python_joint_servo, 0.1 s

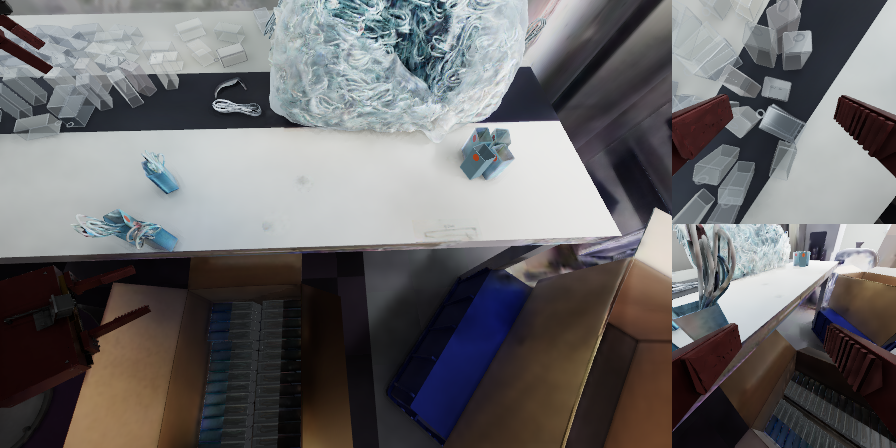R joints 18 78 -27 -116 -8 115 119, 433 -219 723, 92 -14 -36, -16 -99 -3, 69. L joints -13 61 -42 -102 -51 103 -43, 544 325 810, 32 -7 -94, -16 -99 2, 88. Camera 622 -505 1169, 28 30 -91, 73 -68 0
right.servo_j([0.318, 1.370, -0.463, -2.019, -0.141, 2.014, 2.079])
right.gripper.move(0.069)
left.servo_j([-0.228, 1.072, -0.731, -1.787, -0.884, 1.802, -0.751])
left.gripper.move(0.088)

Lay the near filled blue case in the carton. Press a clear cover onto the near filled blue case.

right.servo_j([0.367, 1.351, -0.680, -2.033, -0.318, 1.868, 2.120])
right.gripper.move(0.068)
left.servo_j([-0.250, 1.096, -0.712, -1.733, -0.841, 1.731, -0.713])
left.gripper.move(0.087)
